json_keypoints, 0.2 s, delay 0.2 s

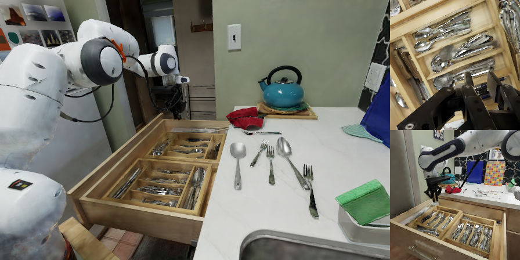R 700 184 39, -5 -8 -100, 4 100 -9, 25. Camera 6 -451 398, 72 55 -43, 57 -82 -8
{"arm": {"points": [705.9, 193.9, 158.0, 699.1, 161.2, 40.5, 700.8, 206.3, 36.6]}}

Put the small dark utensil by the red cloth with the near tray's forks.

{"arm": {"points": [703.7, 72.2, 210.9, 696.3, 28.4, 97.1, 713.2, 69.5, 89.2]}}
